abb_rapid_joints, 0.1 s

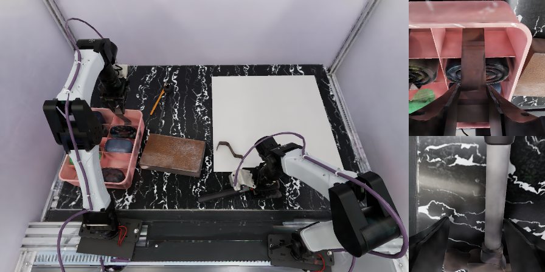R joints 28 86 43 -47 -20 -80, 180 -182 18, -15 30 -94, 95 31 -5, 60. L joints 6 126 124 -87 1 5, 390 350 143, 3 -2 -100, 3 -100 2, 30. Camera -107 -28 852, 50 7 -86, 11 -99 -1
T_ROB_R: MoveAbsJ [27.7,85.7,43.0,-47.2,-19.8,-79.9], vmax, fine, tool0;
T_ROB_R: g_MoveTo 59.7;
T_ROB_L: MoveAbsJ [5.9,126.0,124.1,-86.7,1.2,4.6], vmax, fine, tool0;
T_ROB_L: g_MoveTo 29.6;

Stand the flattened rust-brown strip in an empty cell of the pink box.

T_ROB_R: MoveAbsJ [28.1,83.9,54.0,-58.4,-19.4,-77.1], vmax, fine, tool0;
T_ROB_R: g_MoveTo 60.4;
T_ROB_L: MoveAbsJ [5.6,129.7,124.5,-85.9,-0.1,3.8], vmax, fine, tool0;
T_ROB_L: g_MoveTo 0.0;
